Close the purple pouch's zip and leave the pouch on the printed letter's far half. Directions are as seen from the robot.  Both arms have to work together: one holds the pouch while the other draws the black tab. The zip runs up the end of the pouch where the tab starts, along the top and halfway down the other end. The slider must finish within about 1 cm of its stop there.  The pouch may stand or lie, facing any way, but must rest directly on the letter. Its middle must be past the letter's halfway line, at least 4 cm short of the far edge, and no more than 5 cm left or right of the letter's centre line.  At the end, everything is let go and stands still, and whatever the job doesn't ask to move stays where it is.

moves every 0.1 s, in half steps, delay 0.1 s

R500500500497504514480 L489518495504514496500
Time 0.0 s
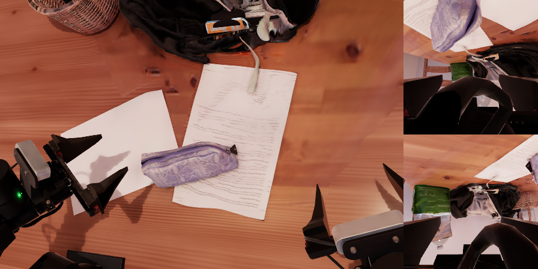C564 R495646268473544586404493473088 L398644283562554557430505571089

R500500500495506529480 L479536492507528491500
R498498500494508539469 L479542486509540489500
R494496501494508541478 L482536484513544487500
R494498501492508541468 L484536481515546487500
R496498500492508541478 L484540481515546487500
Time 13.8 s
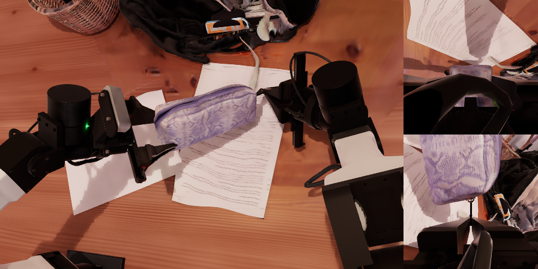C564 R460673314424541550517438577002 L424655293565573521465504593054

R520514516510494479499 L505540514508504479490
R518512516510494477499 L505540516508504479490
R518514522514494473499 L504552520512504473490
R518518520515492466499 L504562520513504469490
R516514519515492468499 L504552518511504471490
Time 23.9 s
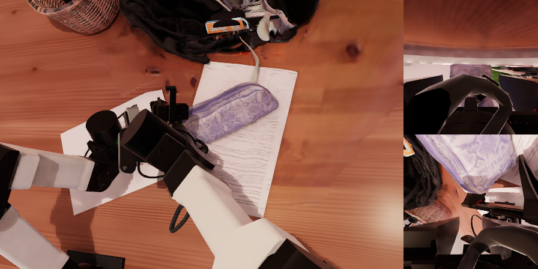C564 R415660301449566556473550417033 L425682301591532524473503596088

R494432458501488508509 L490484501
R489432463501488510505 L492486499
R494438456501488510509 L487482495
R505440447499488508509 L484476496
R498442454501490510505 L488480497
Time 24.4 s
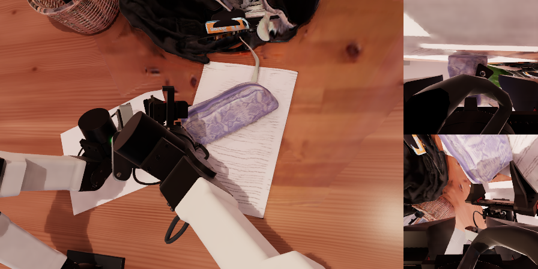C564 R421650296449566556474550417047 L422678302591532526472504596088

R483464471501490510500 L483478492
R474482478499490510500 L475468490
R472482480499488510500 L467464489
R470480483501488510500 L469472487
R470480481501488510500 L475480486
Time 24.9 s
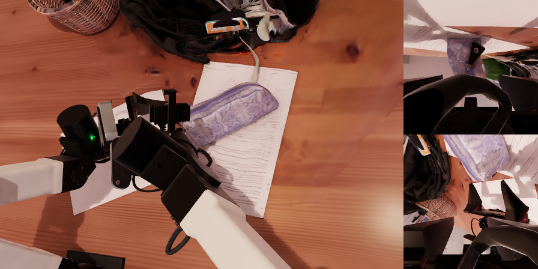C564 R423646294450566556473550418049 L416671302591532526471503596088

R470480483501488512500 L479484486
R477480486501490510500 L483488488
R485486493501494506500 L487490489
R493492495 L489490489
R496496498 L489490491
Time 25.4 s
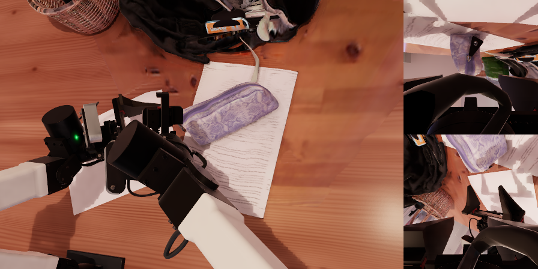C564 R420644292445564554475549417049 L411668300591532526472504596088

R498498498 L489490491
L489490491
L493490493
L499494494
L502496496
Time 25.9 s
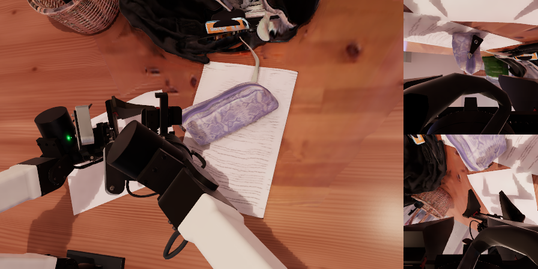C564 R419644292444564554475549416049 L409666299591533526472504596088

L502494498
L502494498
L502496498
L502496498
hold
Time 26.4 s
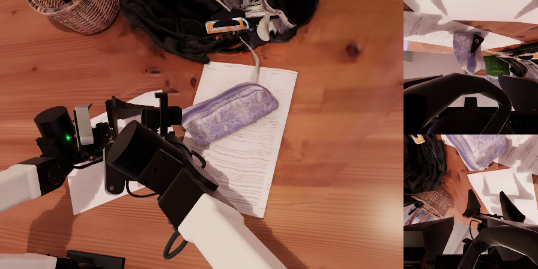C564 R419644292444563554475549416049 L409666299591532525473504596088

hold
hold
hold
hold
hold
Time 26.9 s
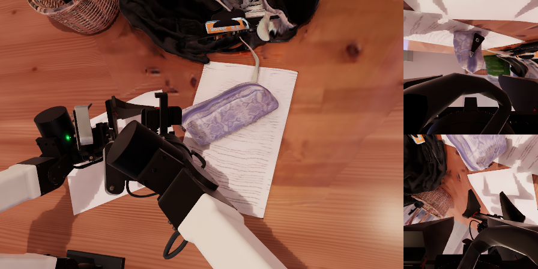C564 R419644292444563554475549416049 L409666299592532524473504596088

hold
hold
hold
hold
hold
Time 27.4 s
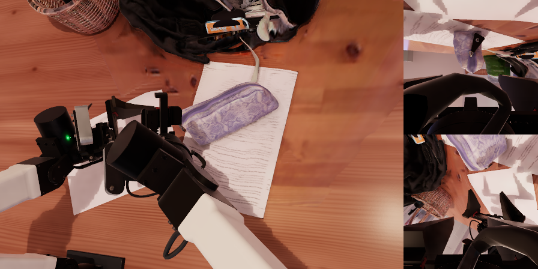C564 R419644292444563554475549416049 L409666299592532524473504596088

hold
hold
hold
hold
hold
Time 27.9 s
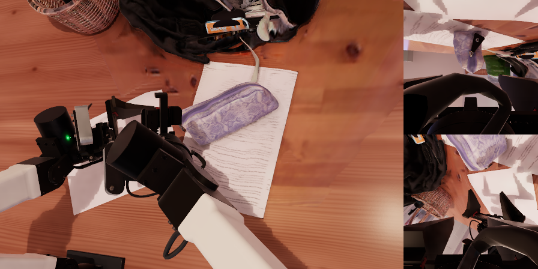C564 R419644292444563554475549416049 L409666299592532524473504596088

done
